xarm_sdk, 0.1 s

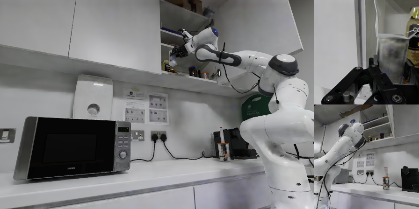R 544 84 776, 95 31 1, 31 -95 -3, 39. Camera -344 620 131, 88 -39 25, -40 -92 -2
arm.set_servo_cartesian([544.2, 83.8, 776.4, -65.4, -88.3, -96.5])
arm.set_gripper_position(382)

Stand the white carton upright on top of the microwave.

arm.set_servo_cartesian([518.3, 148.2, 704.6, -130.1, -89.6, -32.4])
arm.set_gripper_position(0)
